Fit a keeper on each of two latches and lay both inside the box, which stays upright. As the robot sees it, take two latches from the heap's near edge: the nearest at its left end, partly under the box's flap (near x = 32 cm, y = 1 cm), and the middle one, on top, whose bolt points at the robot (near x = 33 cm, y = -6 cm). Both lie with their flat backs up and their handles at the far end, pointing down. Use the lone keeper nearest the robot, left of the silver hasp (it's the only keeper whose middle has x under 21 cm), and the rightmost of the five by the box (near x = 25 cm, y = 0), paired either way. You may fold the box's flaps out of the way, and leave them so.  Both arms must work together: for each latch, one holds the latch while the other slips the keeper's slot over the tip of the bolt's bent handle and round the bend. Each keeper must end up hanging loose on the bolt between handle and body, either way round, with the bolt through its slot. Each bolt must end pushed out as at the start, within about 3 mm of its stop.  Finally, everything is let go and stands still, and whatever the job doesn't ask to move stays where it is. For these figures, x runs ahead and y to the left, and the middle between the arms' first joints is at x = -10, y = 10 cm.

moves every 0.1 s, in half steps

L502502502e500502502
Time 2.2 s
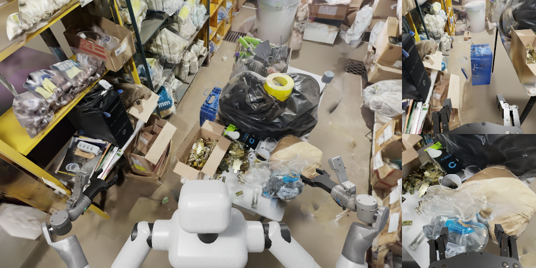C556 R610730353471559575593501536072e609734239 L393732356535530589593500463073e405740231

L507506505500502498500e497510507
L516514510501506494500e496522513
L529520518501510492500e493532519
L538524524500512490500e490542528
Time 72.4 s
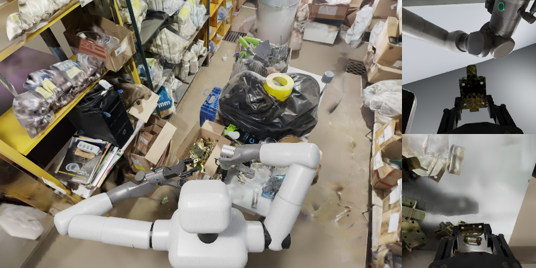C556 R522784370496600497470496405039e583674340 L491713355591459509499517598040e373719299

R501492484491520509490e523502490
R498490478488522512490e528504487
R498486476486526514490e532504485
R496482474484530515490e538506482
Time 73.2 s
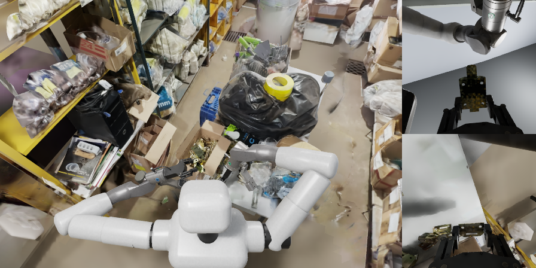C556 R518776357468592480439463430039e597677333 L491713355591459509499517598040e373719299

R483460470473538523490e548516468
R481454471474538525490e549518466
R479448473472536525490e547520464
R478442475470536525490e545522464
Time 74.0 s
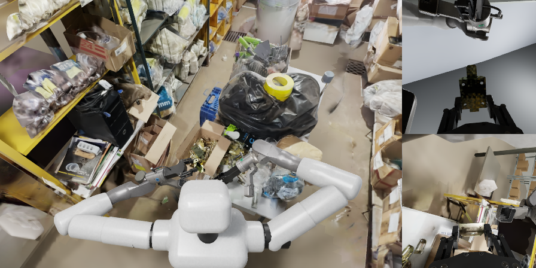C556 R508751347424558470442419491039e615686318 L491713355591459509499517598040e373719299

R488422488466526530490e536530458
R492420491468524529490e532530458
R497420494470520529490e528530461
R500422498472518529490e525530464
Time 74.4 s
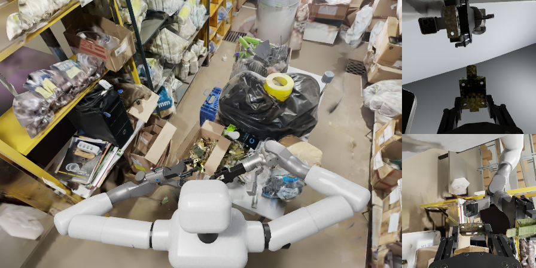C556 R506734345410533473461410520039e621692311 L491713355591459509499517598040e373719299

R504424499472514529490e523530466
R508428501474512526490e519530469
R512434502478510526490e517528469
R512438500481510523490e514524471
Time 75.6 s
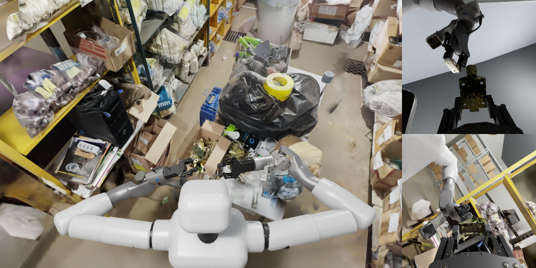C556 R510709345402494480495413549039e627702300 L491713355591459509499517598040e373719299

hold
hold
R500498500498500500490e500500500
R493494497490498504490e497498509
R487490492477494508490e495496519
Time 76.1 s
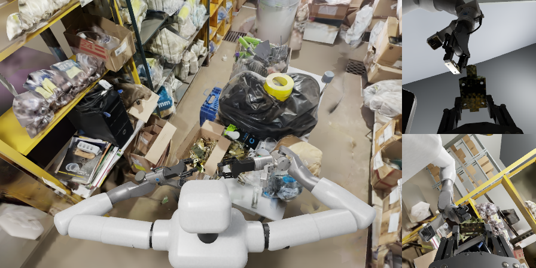C556 R510707345403490480497416554039e626702302 L491713355591459509499517598040e373719299

R479486485466488514490e491494534
R475484486458484517490e487496545
R472482488451482520490e484502553
R471480497443482523490e481508558
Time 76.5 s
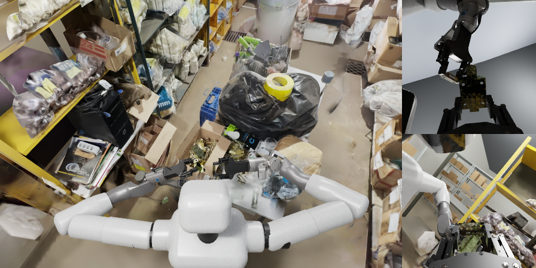C556 R505702344407470477501437577039e624702310 L491713355591459509499517598040e373719299

R472480504437484526490e479516560
R474482514435484527490e477524560
R477488522435484527490e475534561
R480496529438488528490e475540557
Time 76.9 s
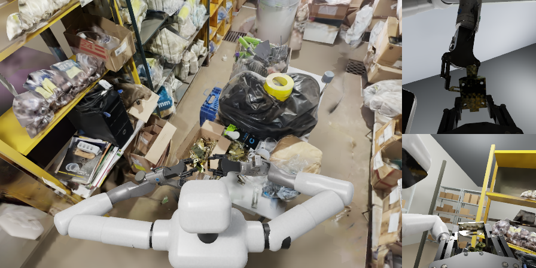C556 R501698349418444488501477597039e619707322 L491713355591459509499517598040e373719299

R483502533441490526490e476544550
R485508535447492523490e476544540
R487512530456494519490e479540532
R491512522468496513490e483532523
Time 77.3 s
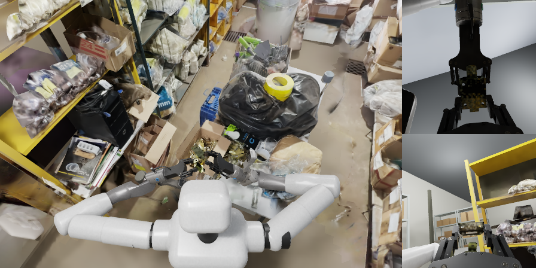C556 R498699356427432507498512599039e615714329 L491713355591459509499517598040e373719299

R494508511481496507490e490518512
R496502503492498503490e495508507
hold
hold
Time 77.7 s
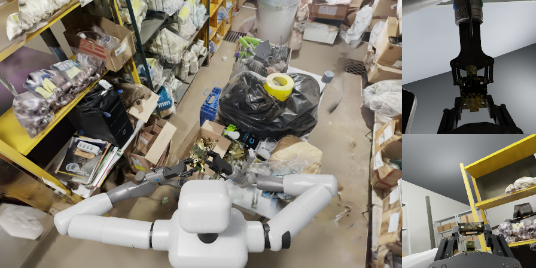C556 R498700357429430510497517598039e614717331 L491713355591459509499517598040e373719299

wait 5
R486506500e486504516
R461518496501504504490e459506547
R456522493e450508555
R475518494e472504529
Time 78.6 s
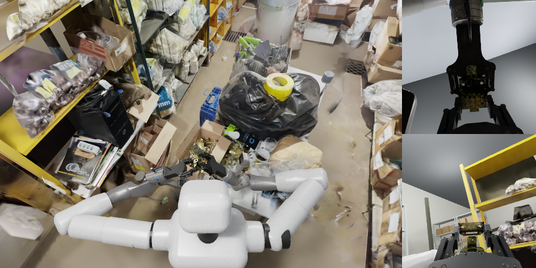C556 R492702356431429511498517599039e608717338 L491713355591459509499517598040e373719299

R494508501
R500504502
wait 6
R498500500
R496502499
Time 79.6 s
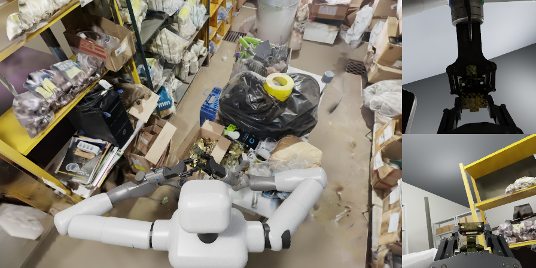C556 R491703356430429511498517599039e607718338 L491713355591459509499517598040e373719299

R494502499e505526493
R494504501e509536491
R501502504
R498502502
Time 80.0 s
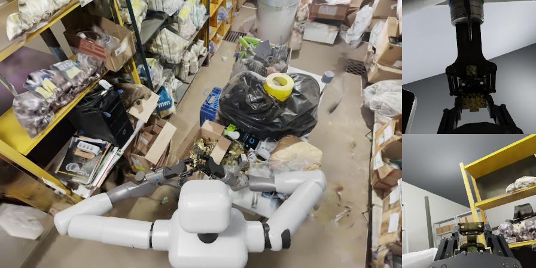C556 R490704356430429511498517599039e608722337 L491713355591459509499517598040e373719299

R496502501
R494502501e506536489
Re508536487
R503502506
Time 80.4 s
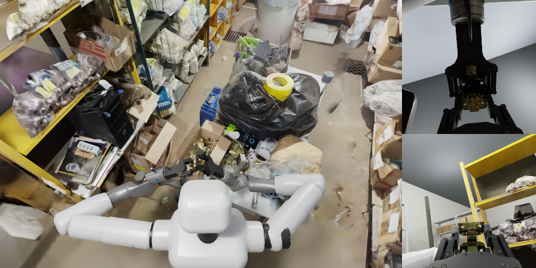C556 R490704356430429511498517599039e609726336 L491713355591459509499517598040e373719299

hold
hold
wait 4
R498502500500500498490 L498500500500500502490
R496504499499498494490 L498502500501500504490
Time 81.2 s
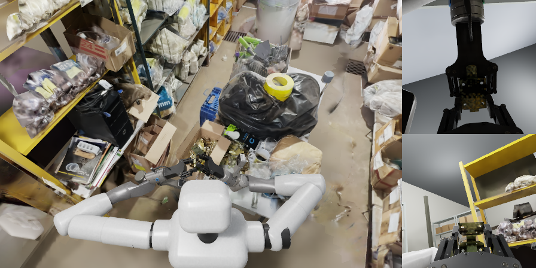C556 R489705356429430511498518598039e609727335 L490713355591459509498518598040e373719299

R495506497501496494490 L498500500501500504490
R497504496501496494490e513522482 L500500500499500504490
R496506499499498494490e513528478 L500502500499498504490
R500504502499500496490 L500502498501498504490
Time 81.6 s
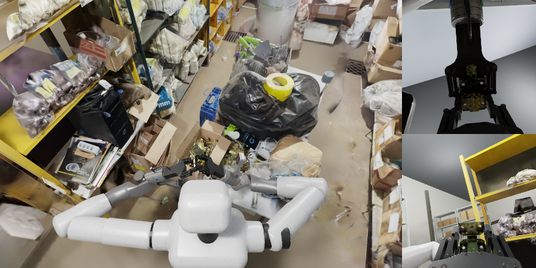C556 R489706356426433510497517598039e611728333 L490714355592462510497518598040e373719297

hold
R498502498499498496490 L498500498501500506490
R495502497501498492490 L498500500499502508490
R495502495500498490490e512502486 L498498500499502508490
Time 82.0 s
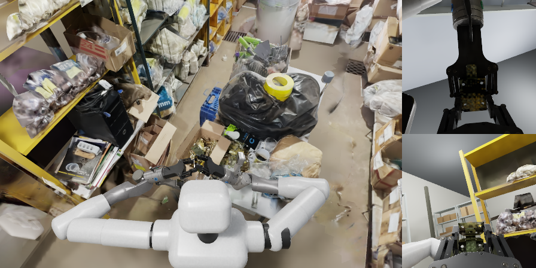C556 R488706356424436509497517598039e612728332 L490714355593465509497518598040e372719295

R495502497501498492490e510504486
R498500498500498490490 L498500500501500508490
R496502499500496486490 L496500501500500510490
R497500496502496486490 L496498501500500510490
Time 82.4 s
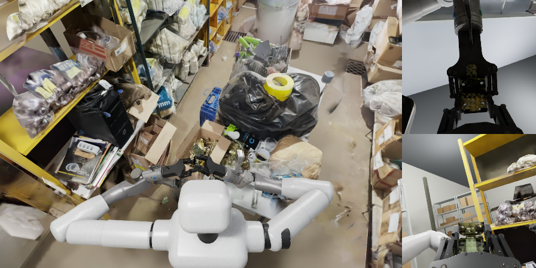C556 R487707356418444508497518598039e615726328 L490714355595471508497518598040e372719293

R497498496502498486490 L498496500502502510490
R497498496500498486490 L498496500502502510490
R498498498500498488490 L496498503501500508490
R500498498501498494490 L496498503
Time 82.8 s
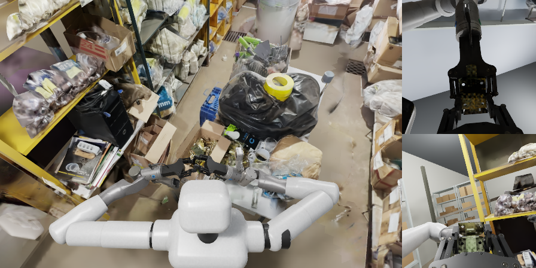C556 R486707356413451506497518598039e617723326 L490714354597476507497518598040e372719292

hold
hold
hold
hold
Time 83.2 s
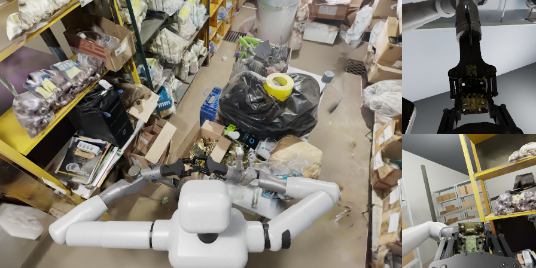C556 R486707355413451506497518598039e618722325 L490714354597476507497518598040e372719291

hold
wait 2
R500498500501498492490 L496500503499500506490
R500498500502496486490 L496500503500502512490
R500496498503496481490 L496498501502502512490
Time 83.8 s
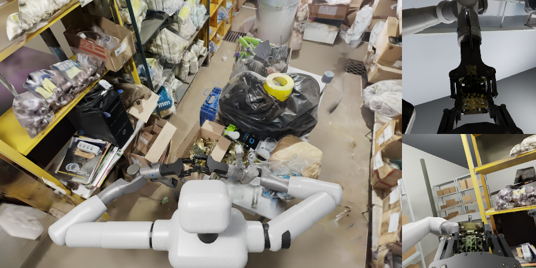C556 R486707356409458504496518598039e619720324 L490714354598481506497518598040e372719290

R500498498501498482490 L494498501500502512490
R500498498501498482490 L494498501500502514490
R500498500503496479490 L494496503500502514490
R500498500503496479490 L494496503502502514490
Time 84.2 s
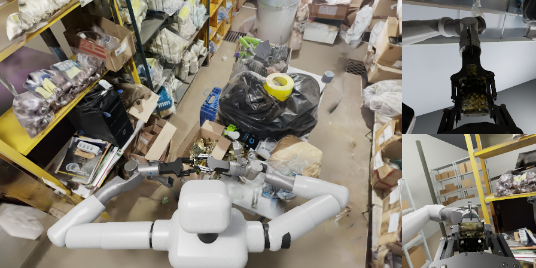C556 R486708355404471502496518598039e621716320 L489715354600491504498518598040e372719289

R500498500502496477490 L495496505502500514490
R500500500503498479490 L495498505500500512490
R500498502503498483490 L496498503500502512490
R500498502501498492490 L498498502499500506490
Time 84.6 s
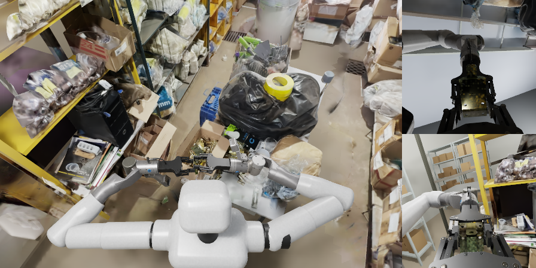C556 R486708355401484499496518598039e622713318 L488714354600499503497518598040e372719289

R502496502
hold
hold
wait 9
R500500502500502500514
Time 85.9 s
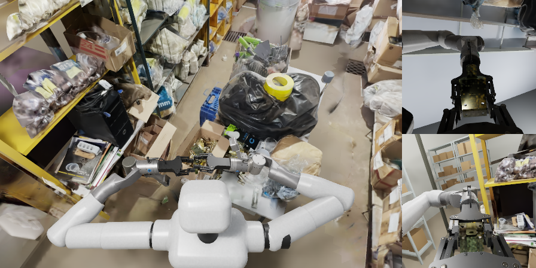C556 R486708355401485499496518598039e622712318 L488714354600500503497518598040e372719289

R500500502500502500510
R500500500500500500508
hold
hold
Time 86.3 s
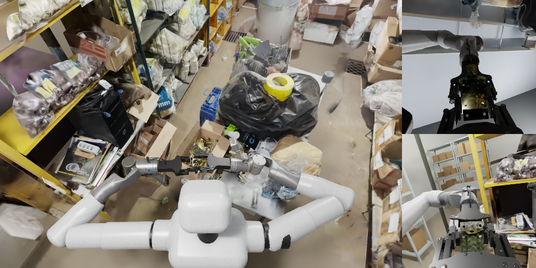C556 R486708355401485499496518598048e623712317 L488714355600500504496518598040e372719289

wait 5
R515500504e506500487
R554498510502500500500e521502452
R602500514e534506411
R628500512e535510387
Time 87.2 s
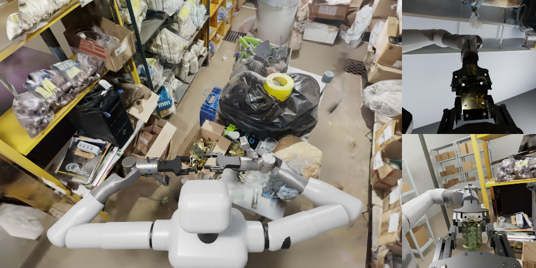C556 R499707355401484497495517598048e626713307 L488714355600500504496518598040e372719289

R620498503e525510391
R583496499e514506423
R536498500e504502465
R510502500
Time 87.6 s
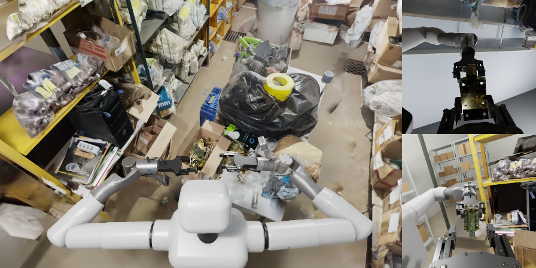C556 R513707355401484499496516599048e629714294 L488714355600500504496518598040e372719289

hold
hold
hold
L501498506e501498504
L506494523490494500490e500496514
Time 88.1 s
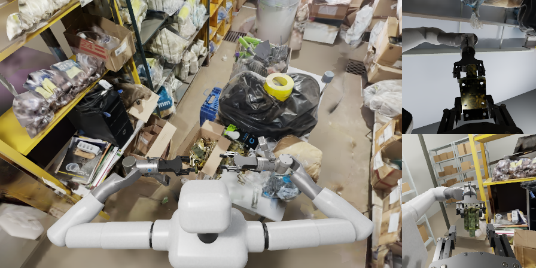C556 R513707355401485499496517599048e629714294 L488714355600500503497518598040e372719290

L510488547480486499490e502492522
L514490561472482500490e503488530
L519496568466480505490e504484538
L521510568461480510490e505478544
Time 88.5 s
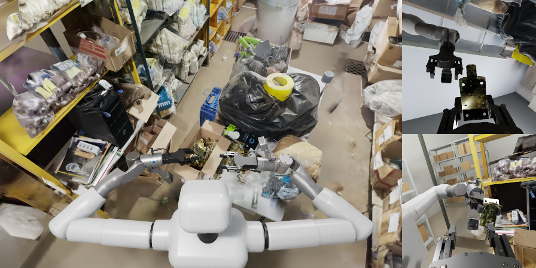C556 R513707355401485499496517599048e629714294 L492713368598504517482541589040e373716297

L521522557460480515490e507474543
L519534545459484521490e509470541
L517540528461488524490e510468539
L513540516467492523490e512470535
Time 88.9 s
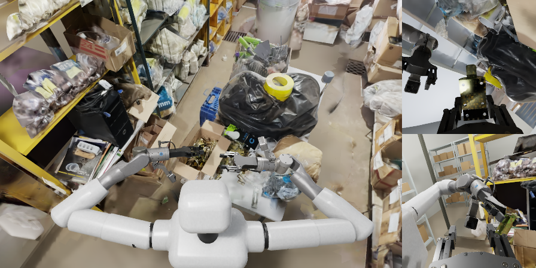C556 R513707355401485499496517599048e629714294 L496721376594525524466562571040e375710305

L507538505475496522490e510472527
L502530502481496519490e509478519
L500516500490498512490e506486511
L500504502e503494506
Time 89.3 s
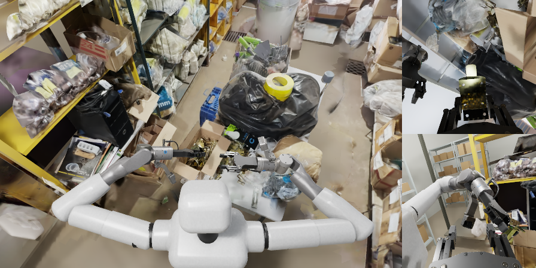C556 R513707355401485499496517599048e629714294 L497726376590538521457565563040e376706308

hold
hold
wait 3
L501500506498498500490e503498504
L507504519494494503490e507488517
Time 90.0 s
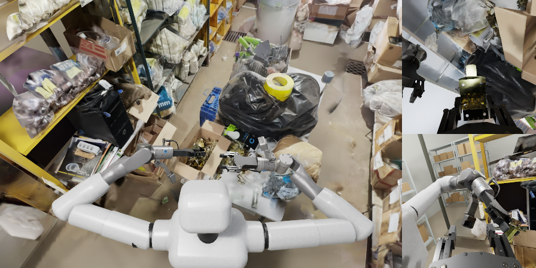C556 R513707355401485499496517599048e629714294 L497726377589539522456566561040e377705310

L514512538491490508490e518474534
L519522558487484510490e528460548
L522532573484478515490e538450559
L521544582481474521490e551442567
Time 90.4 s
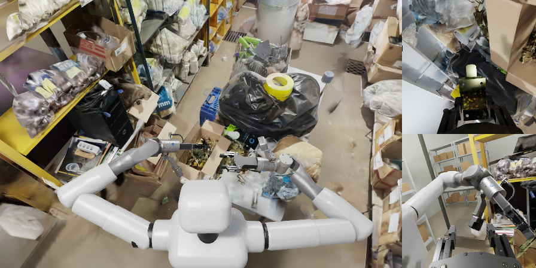C556 R513707355401485499496517599048e629714294 L501732389582549529443568547040e383697319

L520554584478470528490e566434570
L513562583477466534490e580428568
L506566578478462540490e593428564
L495566568479460544490e604430556
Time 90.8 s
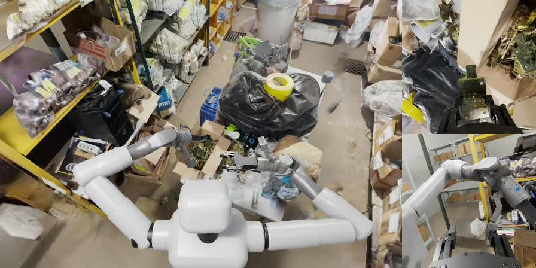C556 R513707355401485499496517599048e629714294 L503743403563569536422559522040e397685331

L486562553479460546490e613432547
L480554540479460546490e619438536
L476542524483460545490e620448525
L476530512487462545490e616456514
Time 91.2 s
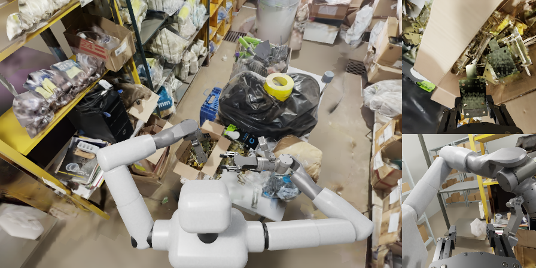C556 R513707355401485499496517599048e629714294 L498756411521591535405528484040e423673339

L477518498488466538490e606466505
L482508491489472534490e593474499
L484500488492476528490e578482496
L492498491497482521490e558488495
